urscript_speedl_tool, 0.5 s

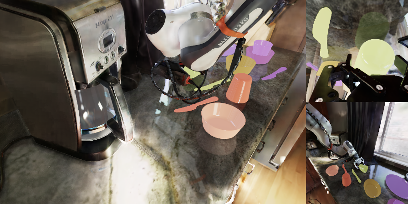R 172 395 744, 48 69 54, -75 0 66, 88. Camera 424, 1 60 80, 100 -1 0

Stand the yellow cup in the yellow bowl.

speedl(in_tool([-0.004, 0.001, 0.005, 0.00, 0.58, 0.00]), a=5)
rq_move(0)
